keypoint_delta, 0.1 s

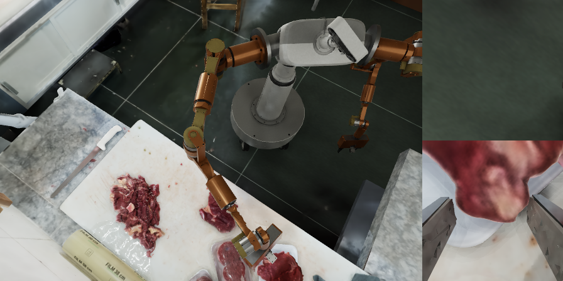R 198 1099 -14, 17 97 -19, -72 -1 -70, 37. L 898 1661 605, 0 97 -24, -100 -1 -3, 84. Base. Head -47 40. Camera 1141, 0 93 38, 100 0 0

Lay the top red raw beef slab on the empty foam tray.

R500499500528501527472500472 L500500500504500500495500500 B500500500 E500499
